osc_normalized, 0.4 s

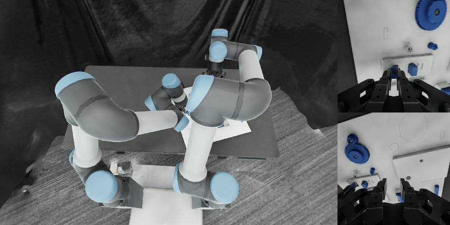R 553 -269 122, -44 0 -90, 2 -100 -1, 25. L 431 -122 48, -5 -32 -95, 28 -91 30, 9. Camera -92 -42 1046, 46 2 -89, 1 -100 -2

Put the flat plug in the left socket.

[0.000, 0.000, 0.000, 0.000, 0.000, 0.000, 0.42, 0.004, -0.031, 0.003, 0.219, -0.010, -0.007, 1.00]
